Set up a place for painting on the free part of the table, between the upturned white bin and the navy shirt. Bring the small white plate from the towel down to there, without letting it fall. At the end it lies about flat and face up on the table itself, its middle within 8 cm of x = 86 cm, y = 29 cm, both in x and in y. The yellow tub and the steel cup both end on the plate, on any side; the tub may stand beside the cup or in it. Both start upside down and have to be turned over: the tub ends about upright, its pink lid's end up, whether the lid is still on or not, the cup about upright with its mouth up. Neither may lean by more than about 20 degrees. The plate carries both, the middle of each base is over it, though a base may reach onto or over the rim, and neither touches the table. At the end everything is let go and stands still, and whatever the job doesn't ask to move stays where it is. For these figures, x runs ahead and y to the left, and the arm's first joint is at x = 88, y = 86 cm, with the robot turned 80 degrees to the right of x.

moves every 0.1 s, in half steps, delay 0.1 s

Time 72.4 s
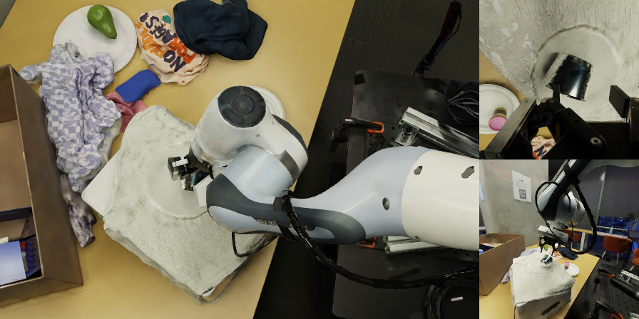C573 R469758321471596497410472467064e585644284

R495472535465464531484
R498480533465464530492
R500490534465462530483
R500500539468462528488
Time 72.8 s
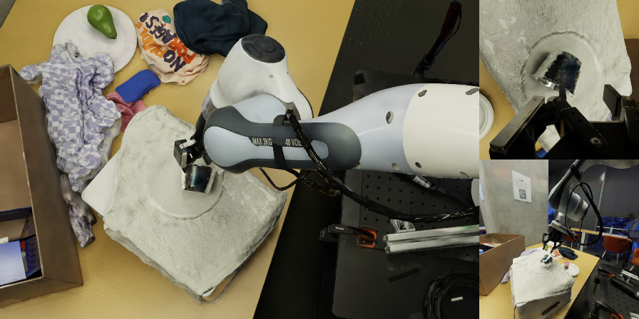C573 R469754324462587469424451457047e584637300

R499506542470464529487
R492512544470466529493
R487514546472466530494
R483522549474466529500
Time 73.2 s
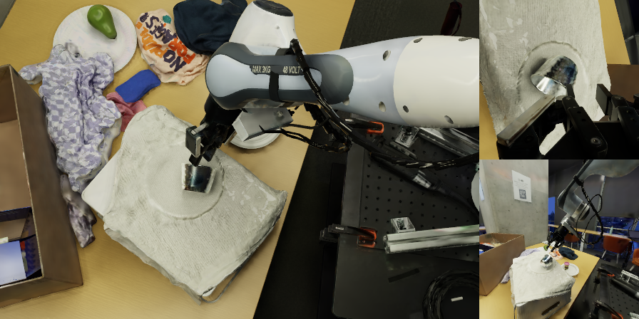C573 R472752326461574445440435454034e582638310

R479532554476464529500
R479540554477464528500
R477546555477464528500
R477548555477464528500
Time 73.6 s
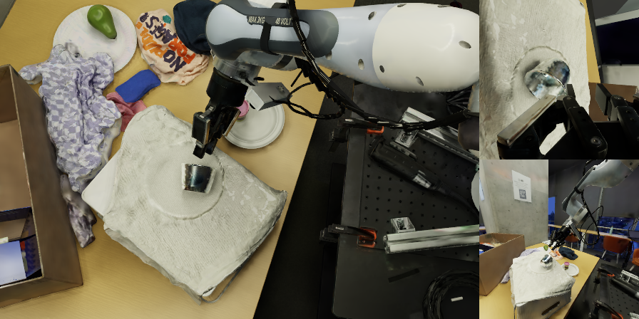C573 R473751328465562430457422454033e577642319

R475550555477464528500
R476550553478466524500
R477550545485474518500
R478552535485472518500
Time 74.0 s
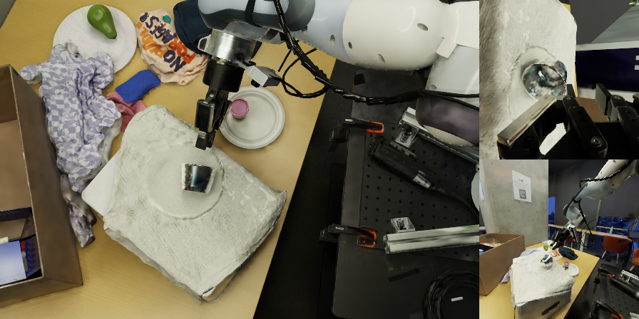C573 R473752333474546415476411460033e569654330

R480552525484468520500
R481552516487470518500
R484556515488474515500
R488558515493478512500
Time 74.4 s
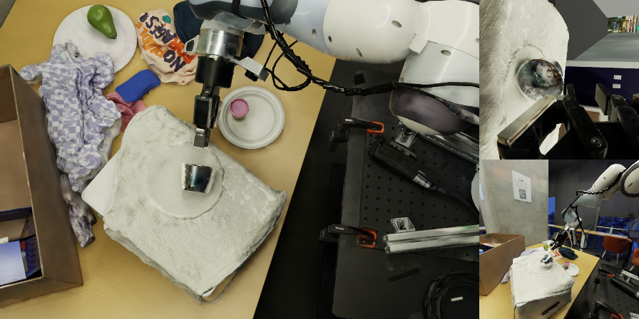C573 R472752332481536409488407465033e565663336

R492552516497486507500
R493548519500492504500
R494542521
R496540522
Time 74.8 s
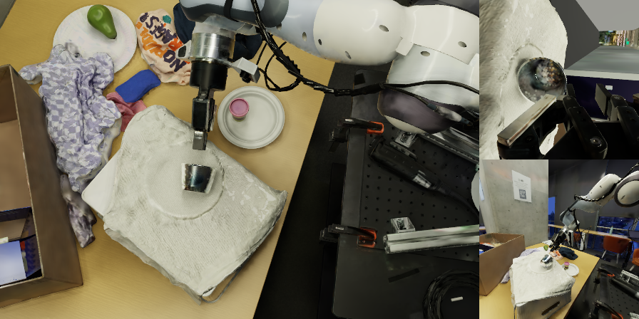C573 R471754331487533406493406468033e563670339

R498538523
R498540523
R499538521
R499530515
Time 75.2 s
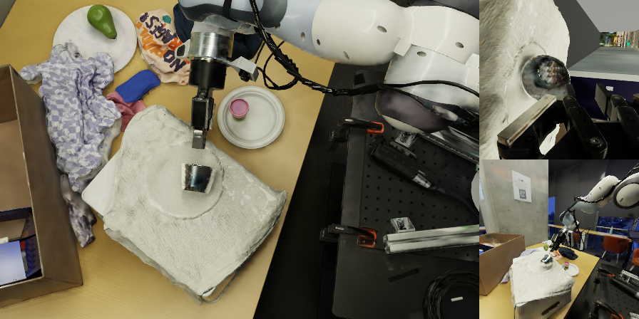C573 R471756333487533407494406467033e563672340

R498518506
R496504499
R495494496
R495490496
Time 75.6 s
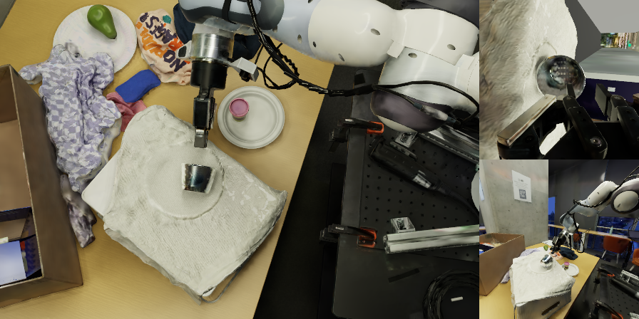C573 R471760335488534407494406467033e562675341

R499490497
R501494498
R501496498
R501496498
R501496498
R501496498
R501496498
R503496499
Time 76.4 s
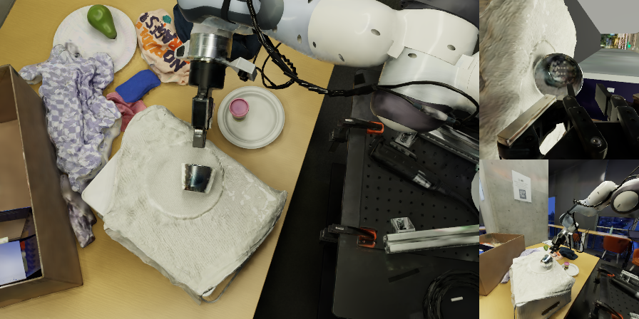C573 R471760334487534407495406467033e562675341

R503496499
hold
hold
hold
